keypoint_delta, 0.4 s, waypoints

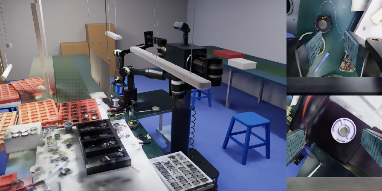R -226 754 2148, -12 98 -19, -85 0 53, 82. L -96 779 1710, -2 100 2, -77 -1 -64, 36. Camera 896, 0 34 94, 100 0 0

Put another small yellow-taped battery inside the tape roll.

R500500500504500497496500502 L490480454484500526522500471
